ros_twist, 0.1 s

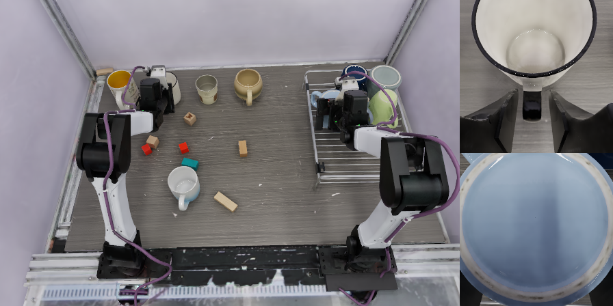R 433 -301 80, 82 1 -58, 1 -100 1, 89. L 549 261 54, 86 1 -51, 1 -100 -1, 34. Camera -178 0 942, 50 3 -87, -1 -100 -5

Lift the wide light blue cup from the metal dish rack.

right_twist: {linear: {x: 0.000, y: -0.003, z: 0.016}, angular: {x: 0.00, y: 0.00, z: 0.00}}
right_gripper: {position: 0.049}
left_twist: {linear: {x: -0.011, y: -0.001, z: 0.014}, angular: {x: 0.00, y: 0.00, z: 0.00}}
left_gripper: {position: 0.034}
